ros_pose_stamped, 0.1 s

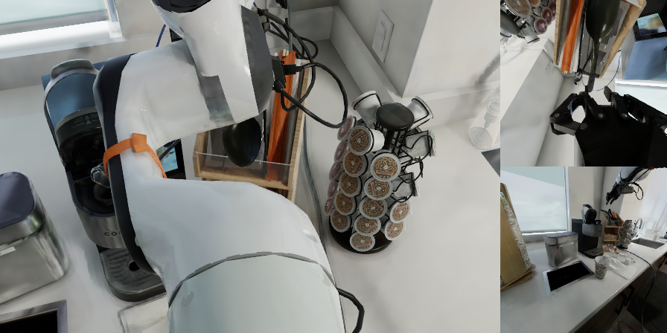R 794 -160 478, 67 -28 -69, 23 96 -16, 44. Camera 157 -2 940, 62 -19 -76, -29 -96 1
pose: {position: {x: 0.7943, y: -0.1605, z: 0.4775}, orientation: {x: 0.075, y: 0.917, z: -0.120, w: 0.373}}
gripper: {position: 0.0439}

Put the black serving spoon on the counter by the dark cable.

pose: {position: {x: 0.8404, y: -0.1777, z: 0.4591}, orientation: {x: 0.087, y: 0.915, z: -0.121, w: 0.374}}
gripper: {position: 0.0445}
